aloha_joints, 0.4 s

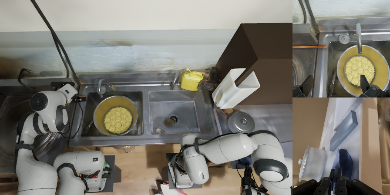R joints -83 36 -39 -138 92 91 -95, -34 -766 38, 80 -47 -38, -48 -10 -87, 9. L joints 3 -64 8 -160 4 125 7, 352 360 389, 50 0 -87, -2 -100 -1, 89. Camera -104 -33 1236, 47 -3 -88, -4 -100 1
[0.045, -1.118, 0.142, -2.790, 0.078, 2.178, 0.119, 1.00, -1.444, 0.620, -0.686, -2.410, 1.614, 1.591, -1.659, 0.10]

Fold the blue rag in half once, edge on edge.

[0.045, -1.118, 0.142, -2.790, 0.078, 2.178, 0.119, 1.00, -1.452, 0.613, -0.681, -2.420, 1.621, 1.590, -1.667, 0.00]
